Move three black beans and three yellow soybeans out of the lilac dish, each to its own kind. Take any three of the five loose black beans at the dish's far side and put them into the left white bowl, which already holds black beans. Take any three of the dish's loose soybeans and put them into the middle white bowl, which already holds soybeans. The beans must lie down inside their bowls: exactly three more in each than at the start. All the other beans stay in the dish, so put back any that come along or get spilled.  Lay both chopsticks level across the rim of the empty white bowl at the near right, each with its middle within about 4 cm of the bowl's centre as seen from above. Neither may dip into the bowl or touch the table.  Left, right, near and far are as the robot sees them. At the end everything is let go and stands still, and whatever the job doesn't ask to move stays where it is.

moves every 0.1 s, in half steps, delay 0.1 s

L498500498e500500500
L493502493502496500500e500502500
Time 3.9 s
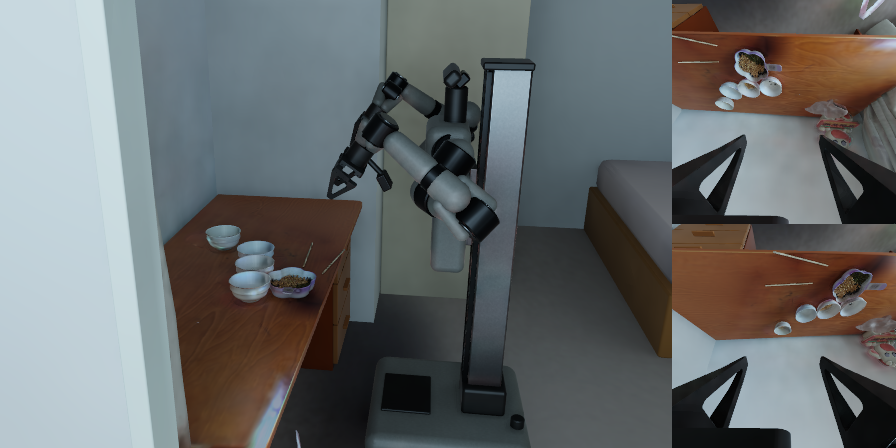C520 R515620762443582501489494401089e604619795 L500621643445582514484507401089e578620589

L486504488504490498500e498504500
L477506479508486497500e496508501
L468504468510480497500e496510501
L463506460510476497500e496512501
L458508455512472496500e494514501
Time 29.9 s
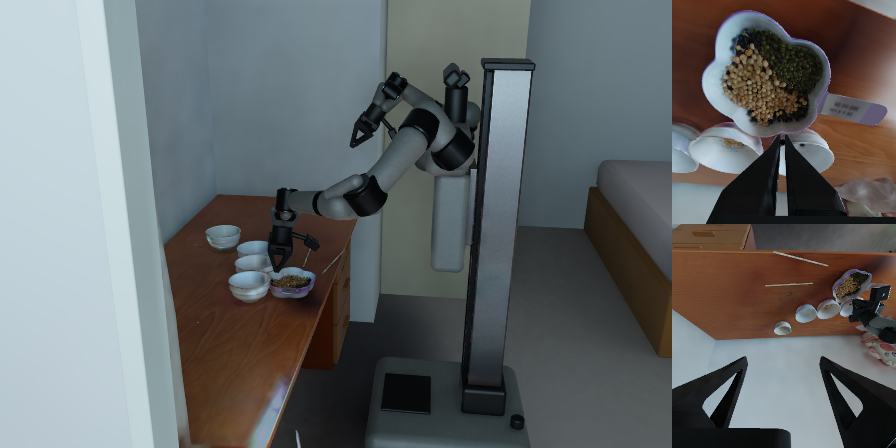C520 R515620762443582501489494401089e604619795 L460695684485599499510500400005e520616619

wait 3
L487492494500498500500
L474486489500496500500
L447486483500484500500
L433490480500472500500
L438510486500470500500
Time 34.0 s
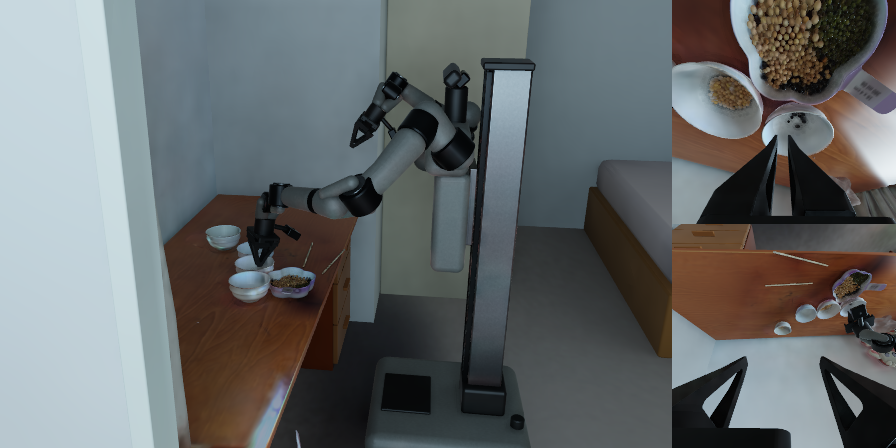C520 R515620762443582501489494401089e604619795 L449690685484598493548502412012e518618624

L545526522498480498500
L532522514498488498500
L521526509
L508528503e495500511
L504530501e495498511
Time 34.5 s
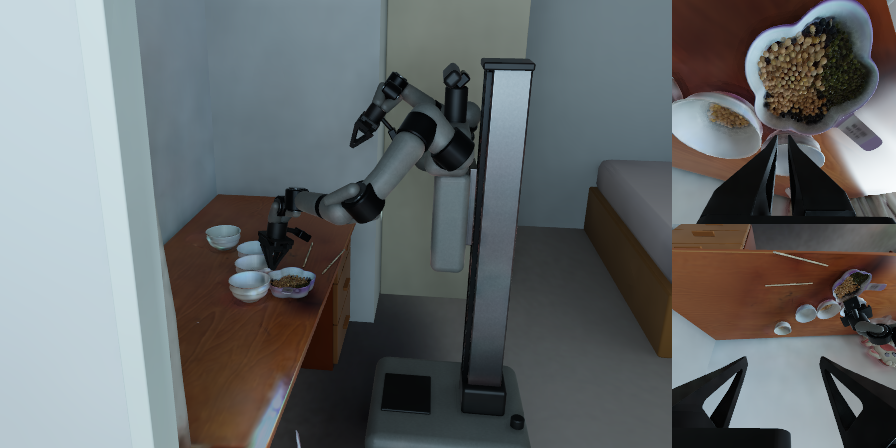C520 R515620762443582501489494401089e604619795 L456696689485598491557501418012e519622624

L506528497
L502510504
L502508504
L502514500
L502518498
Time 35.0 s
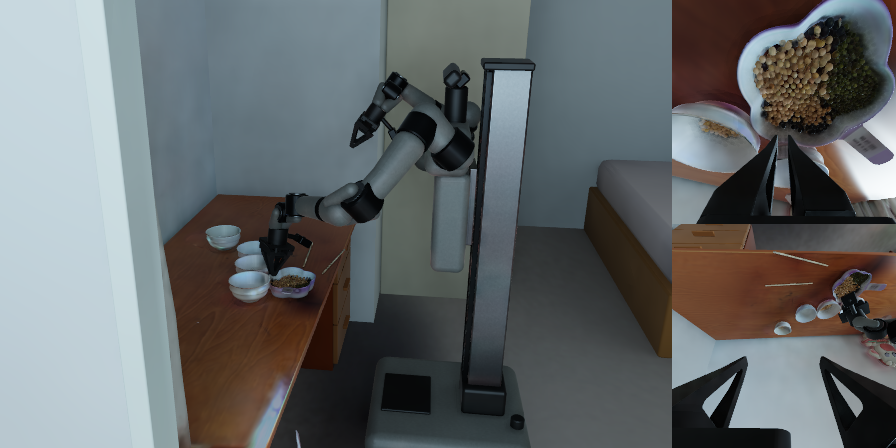C520 R515620762443582501489494401089e604619795 L456700689486599491557501418012e519622626

L502516498
L502514500
L502514500
L504510501
L504506501
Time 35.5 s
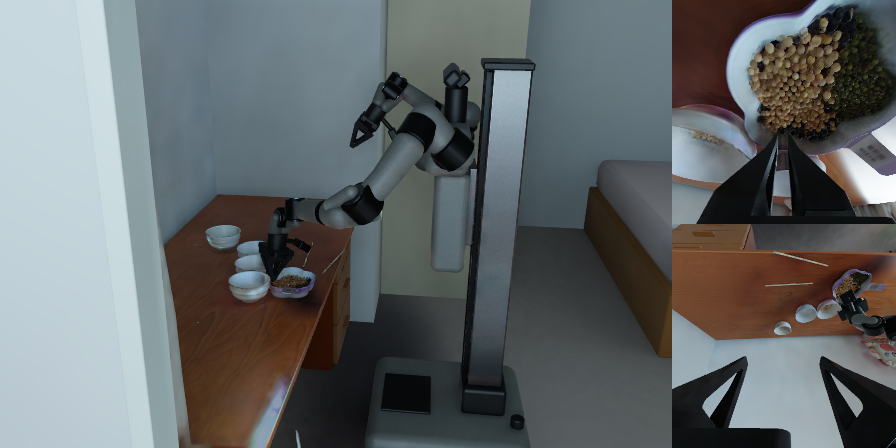C520 R515620762443582501489494401089e604619795 L456704689486599490558500418012e519624627

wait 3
L504502499
hold
L502506500
L502510500
L502510500
L504510499
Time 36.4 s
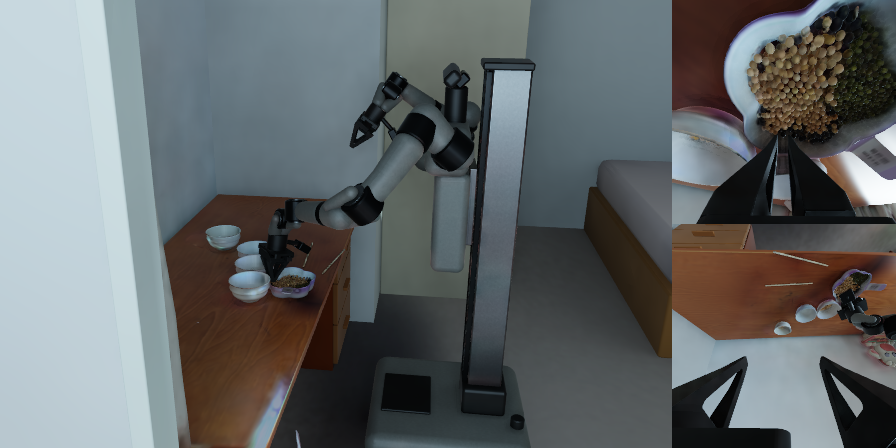C520 R515620762443582501489494401089e604619795 L456705689486598490558501418012e519624627

L504510501
L504512499
L504512499
L504510499
L502508500
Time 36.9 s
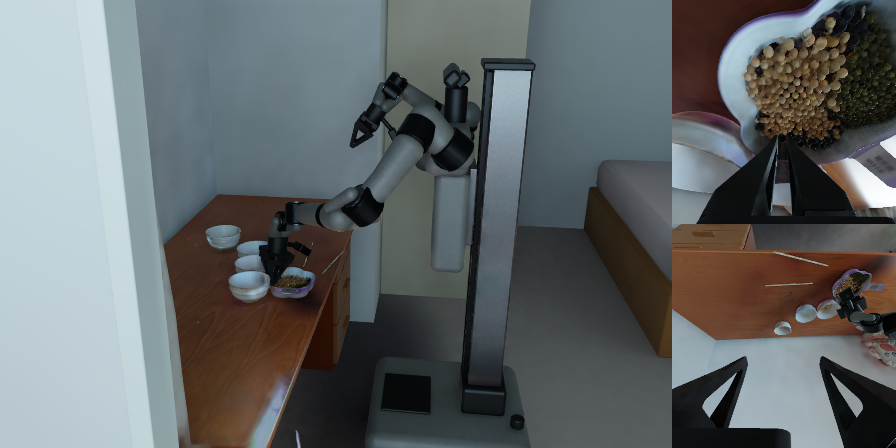C520 R515620762443582501489494401089e604619795 L456706689486599491558501418012e519625627

L502506498
L502504498
L502504498
L502504498
L504504498
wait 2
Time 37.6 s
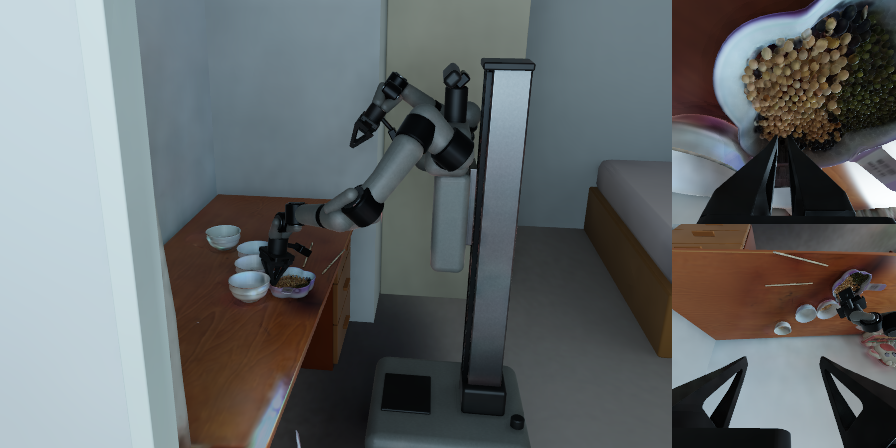C520 R515620762443582501489494401089e604619795 L456707689486599491558501418012e519625628

hold
L502502500
hold
L500502500500500500495
L500502500500500500495
L502502498500500498495
L502502498498500498495
L502502498500500498495
L502502498500500498495
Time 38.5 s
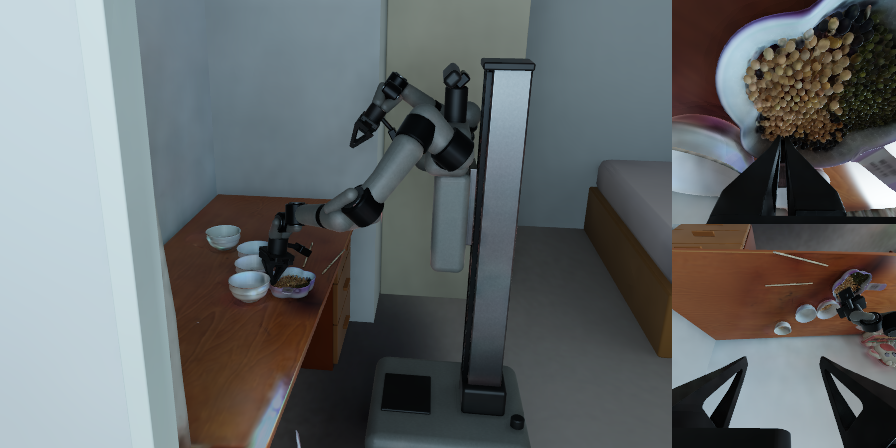C520 R515620762443582501489494401089e604619795 L456707689485598491557501418005e519625628

L502492498500500500507
L502480498
L502454500
L496430502
L487424506
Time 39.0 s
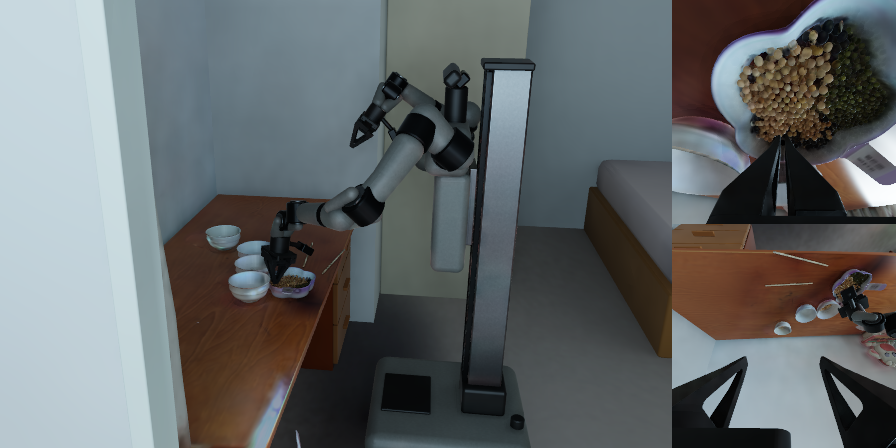C520 R515620762443582501489494401089e604619795 L458706688487599490557499418005e519625626

L488436504
L492462501
L494480501
L492484503
L493484505
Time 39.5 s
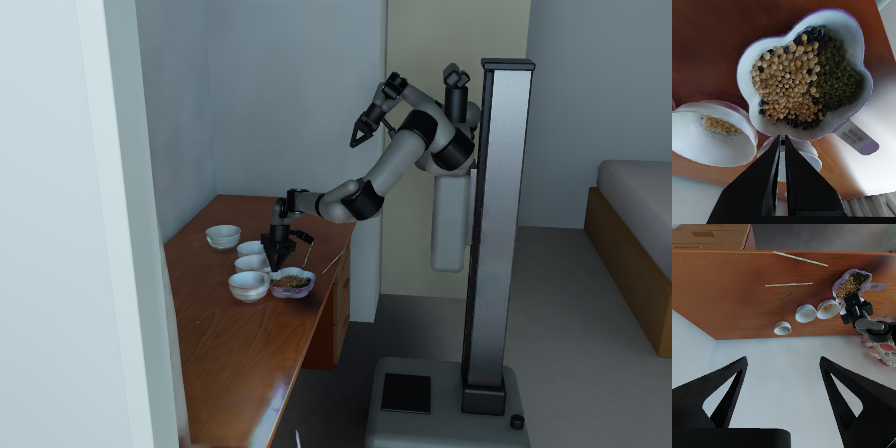C520 R515620762443582501489494401089e604619795 L458697688487599490556499417005e519620624

L495484505
L495484505
L492486503
L494492501
L498496500
hold
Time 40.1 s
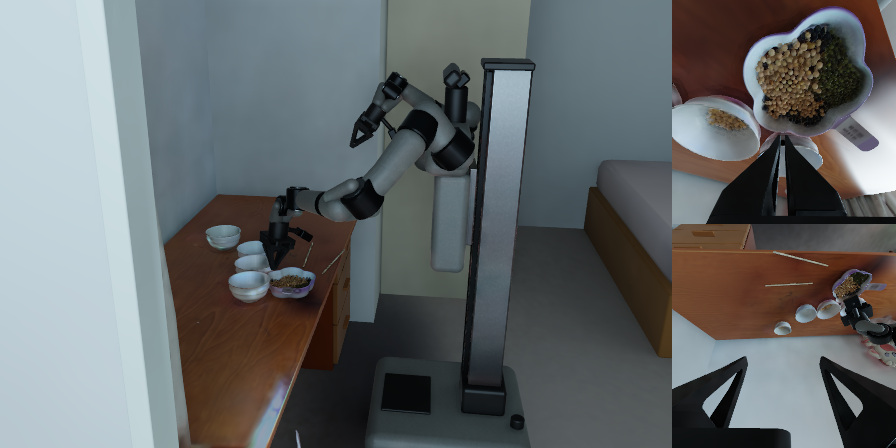C520 R515620762443582501489494401089e604619795 L457695689486599490557500418005e519619624

hold
L491492491
L479486480
L461486461498504500500
L451492446498508500500
L457500451498506500500
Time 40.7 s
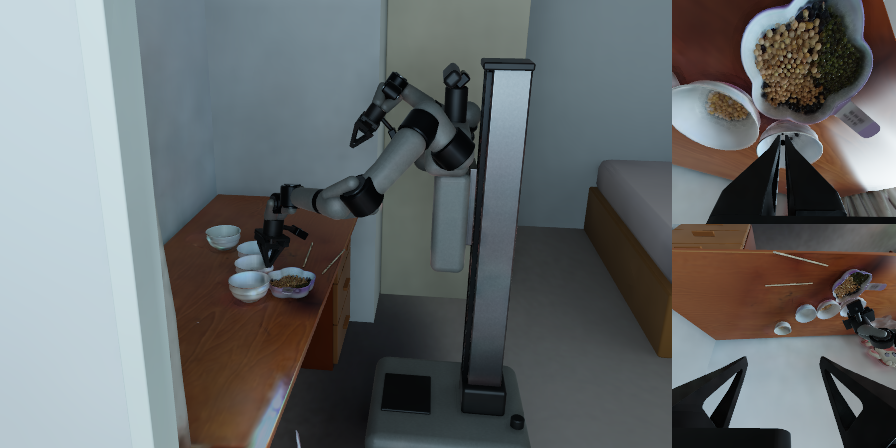C520 R515620762443582501489494401089e604619795 L454692686486599491556500417005e518618623

L460516457500506500500
L461528465502510500500
L468526472502508500500
L487532492
L499540506
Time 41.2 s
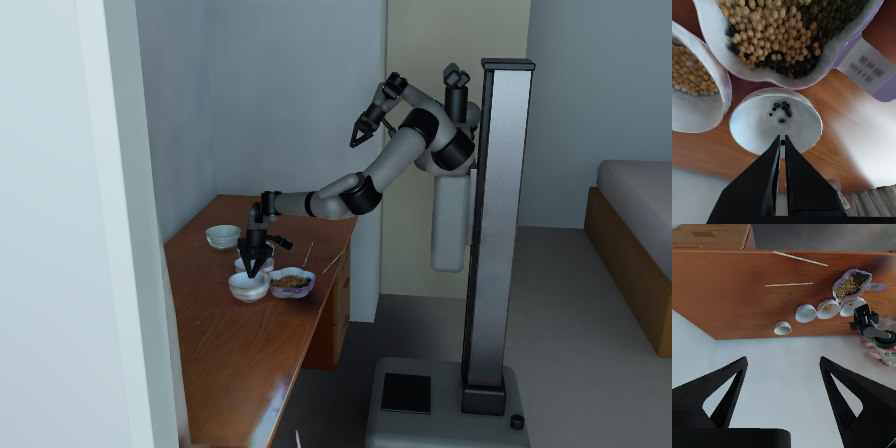C520 R515620762443582501489494401089e604619795 L443695673486599490552499414005e517616624

L503544508
L501538504
L498526502
L501520504
L501520504
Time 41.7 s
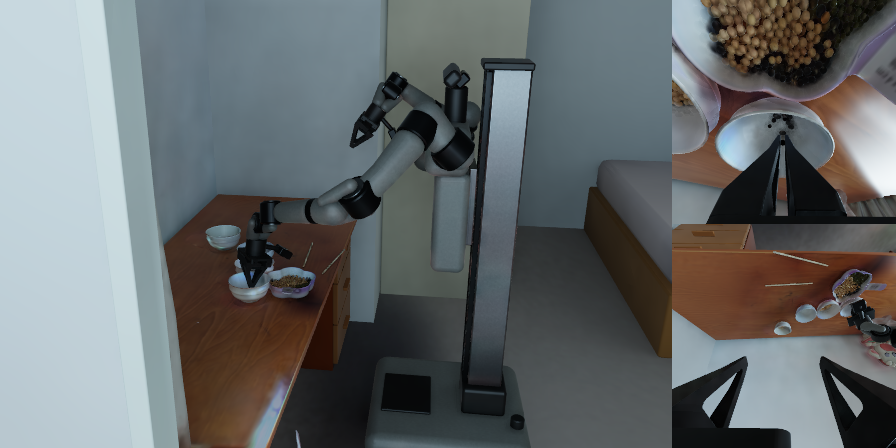C520 R515620762443582501489494401089e604619795 L443702674486599491551499414005e517620627

L501522504
L501520504
L501520504
L501518504
L502514504500502500514
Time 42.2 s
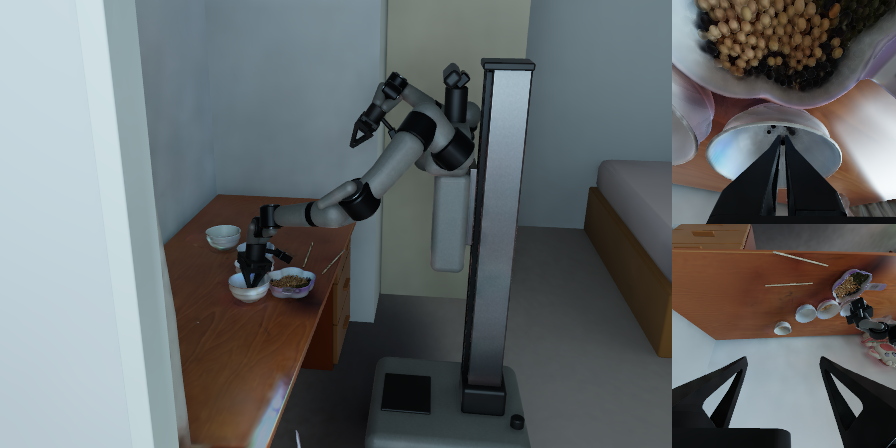C520 R515620762443582501489494401089e604619795 L443705674486599491551499414005e517621628

L502508504500502502505
L501506504
L501508504
L501506504
L502506502
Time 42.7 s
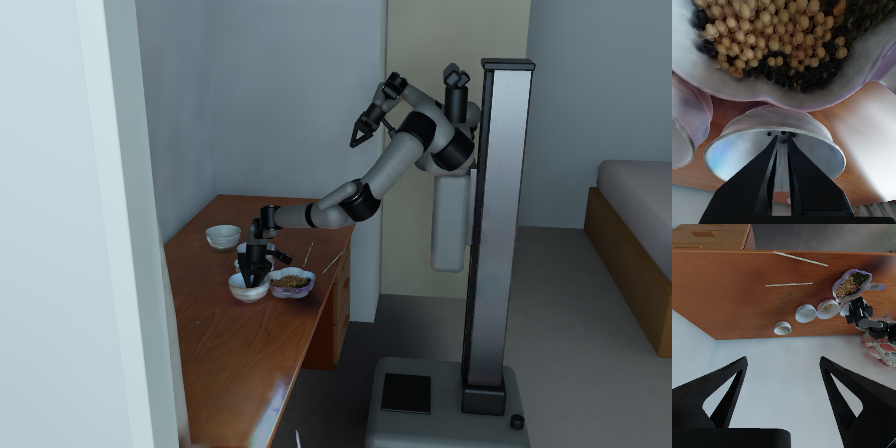C520 R515620762443582501489494401089e604619795 L442706674485598491551500414011e517622628

hold
hold
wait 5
L500484500
L500470500
L506436503
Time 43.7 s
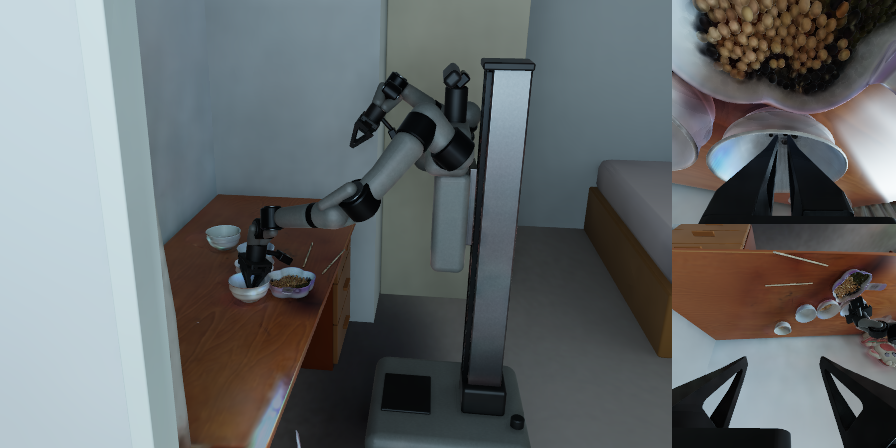C520 R515620762443582501489494401089e604619795 L442706674485598492550500414011e517622628

L508410501496500502500
L524430517495504507500
L544466531493504511500
L563494536491504507500
L559498535489506509500
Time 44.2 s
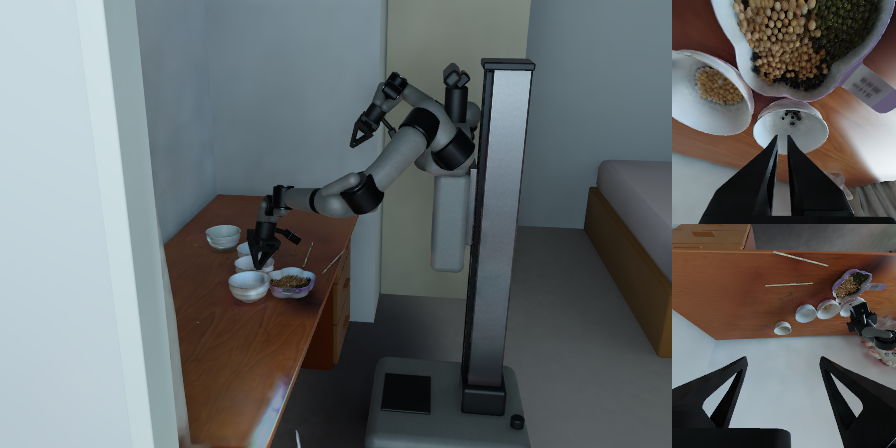C520 R515620762443582501489494401089e604619795 L449691682478597491547502412011e518616622

L550494532492504513500
L553498534491504511500
L544516527493504507500
L531530520495502507500
L524524515
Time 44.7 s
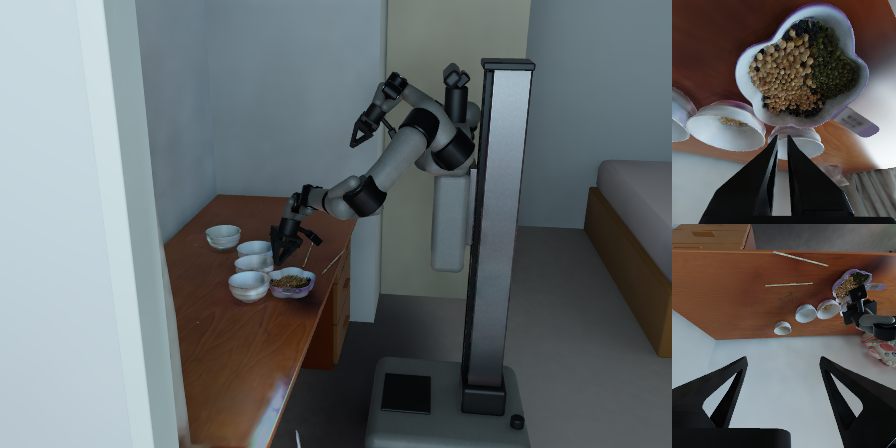C520 R515620762443582501489494401089e604619795 L460693690468594486544501410011e520617621

L513524508
L500524502
L498528498
L501528496
L502516498
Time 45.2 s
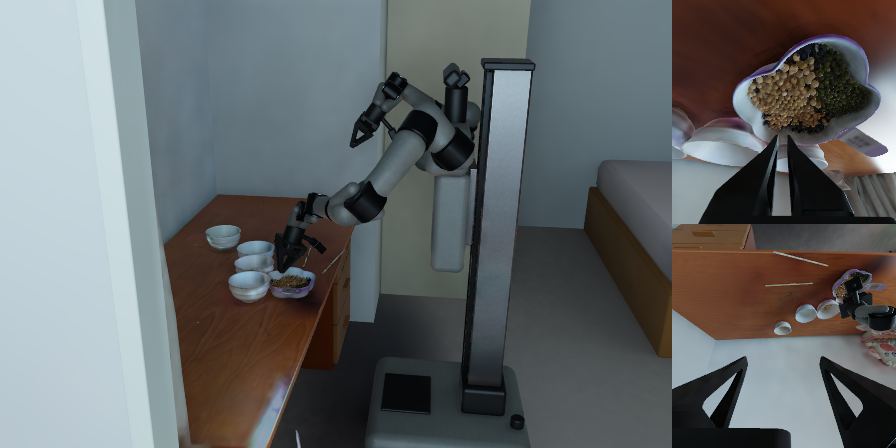C520 R515620762443582501489494401089e604619795 L462699692467593485543501410011e520621623

L502512500
L502514498
L501518496
L503518496
L504516498
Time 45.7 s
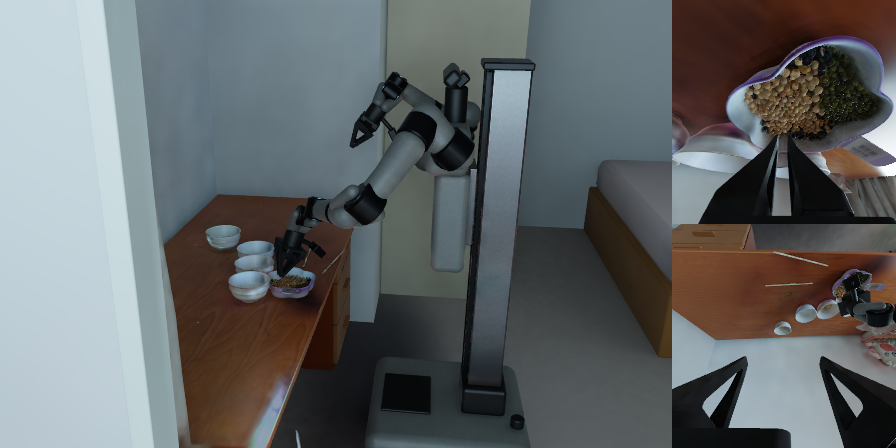C520 R515620762443582501489494401089e604619795 L462702692467593485544501410011e520623624

L502514500
L502510498
L502506498
L502504498
L504504498
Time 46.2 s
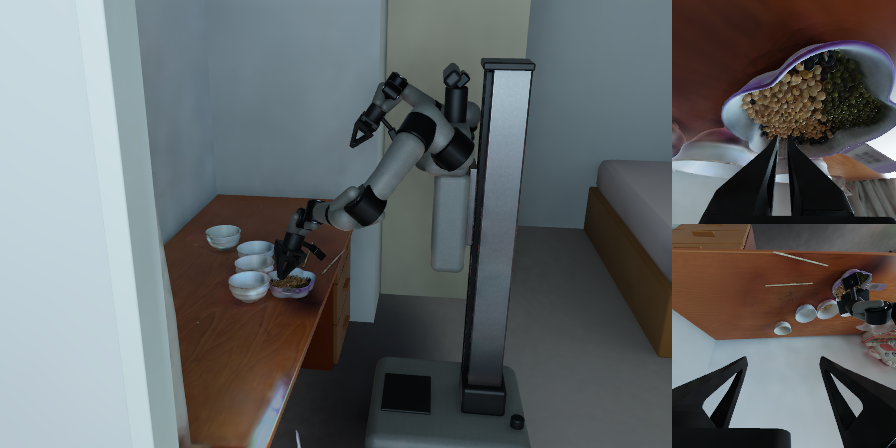C520 R515620762443582501489494401089e604619795 L462704692468593485544501410011e520624625

L504504498
L502504498
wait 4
L502506500
L502510500
L502512500
L502512500498500500500
